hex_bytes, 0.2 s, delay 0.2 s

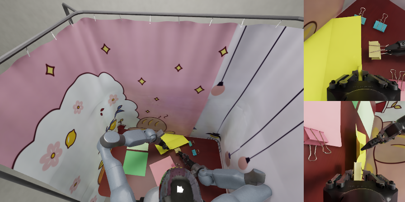R 216 1221 494, -45 46 76, -18 -88 43, 27. L 128 1236 543, 55 84 0, 38 -26 -89, 9. Camera 1301, -1 74 67, 100 2 0

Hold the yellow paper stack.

7FB7A989A7DA8367EAE68800800800800800800FFF
